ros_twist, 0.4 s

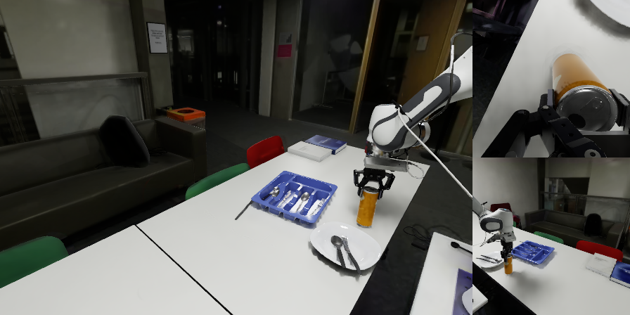R 379 -203 128, -5 6 -100, 88 48 -2, 58. Camera 201 752 634, 62 -68 -39, -74 -68 1

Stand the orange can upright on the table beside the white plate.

twist: {linear: {x: 0.001, y: 0.002, z: -0.027}, angular: {x: 0.01, y: -0.01, z: -0.01}}
gripper: {position: 0.030}
